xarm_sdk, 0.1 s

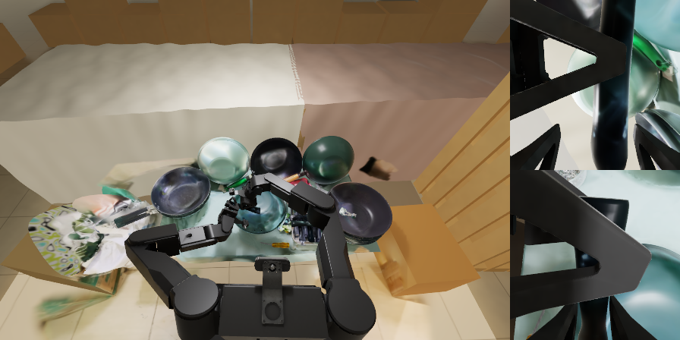R 490 120 178, -13 42 -90, 99 14 -7, 28. L 489 175 206, 98 -9 -16, -11 41 -90, 63. Camera -107 37 1171, 64 2 -77, 2 -100 -1
right.set_servo_cartesian([489.9, 119.6, 177.9, -175.5, -25.8, 96.4])
right.set_gripper_position(235)
left.set_servo_cartesian([489.2, 175.2, 206.0, -100.3, 23.3, -99.1])
left.set_gripper_position(537)

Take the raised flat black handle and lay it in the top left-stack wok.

right.set_gripper_position(0)
left.set_servo_cartesian([486.5, 165.5, 193.5, -100.8, 23.5, -99.7])
left.set_gripper_position(535)
